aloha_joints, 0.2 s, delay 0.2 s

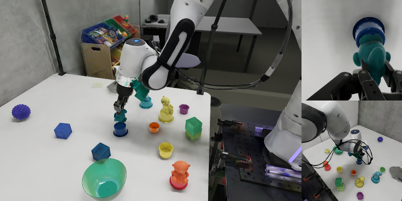R joints -27 43 17 -111 -38 166 23, 663 -87 133, 28 -2 -96, 5 100 -1, 26. Camera 349 561 659, 21 -81 -55, -97 -25 0
[-0.478, 0.756, 0.294, -1.938, -0.663, 2.898, 0.398, 0.30]

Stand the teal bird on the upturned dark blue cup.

[-0.495, 0.796, 0.323, -1.902, -0.657, 2.877, 0.346, 0.00]
